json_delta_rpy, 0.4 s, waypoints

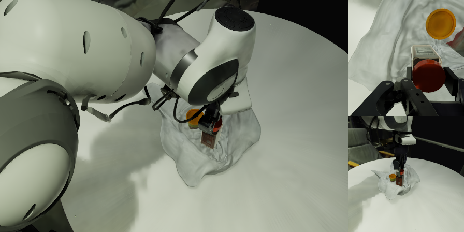R 652 14 120, -1 0 -100, 99 14 -1, 44. Camera 249 -186 873, 40 33 -85, 63 -78 0

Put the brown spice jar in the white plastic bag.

{"arm": {"position": {"x": 7.2, "y": 0.6, "z": -9.6}, "rotation": {"roll": -0.2, "pitch": -0.2, "yaw": -1.3}, "grip": 0.04}}
